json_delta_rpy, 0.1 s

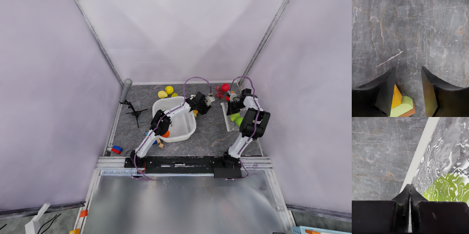R 361 -367 73, 30 36 -88, 34 -91 -25, 0. L 396 -192 70, 27 -68 -68, -93 -38 0, 40. Camera -165 11 957, 49 3 -87, 1 -100 -3

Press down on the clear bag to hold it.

{"right": {"position": {"x": 3.7, "y": -7.9, "z": 11.3}, "rotation": {"roll": -0.7, "pitch": -0.2, "yaw": -1.0}, "grip": 0.49}, "left": {"grip": 0.47}}
